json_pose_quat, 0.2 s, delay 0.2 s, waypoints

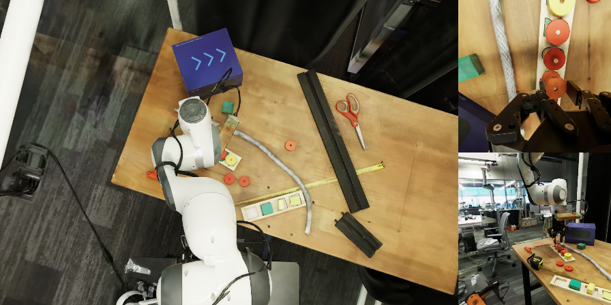R 598 94 63, -1 0 -100, -91 42 1, 35. Camera 332 -14 1374, 17 1 -99, 6 -100 0
{"arm": {"position": [0.598, 0.094, 0.063], "rotation": [0.003, 0.537, -0.843, -0.002], "gripper": 0.035}}

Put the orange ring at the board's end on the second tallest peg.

{"arm": {"position": [0.597, 0.094, 0.047], "rotation": [-0.001, 0.536, -0.844, 0.001], "gripper": 0.020}}
